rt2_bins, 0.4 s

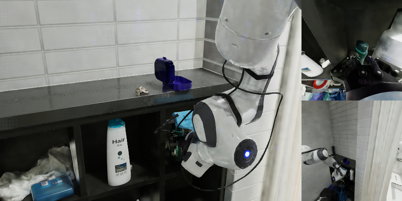R 722 -173 99, 85 -40 -35, -44 -90 -3, 35. Camera 250 490 545, 62 -70 -36, -75 -66 -1

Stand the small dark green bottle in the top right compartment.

0 129 127 124 127 128 128 254
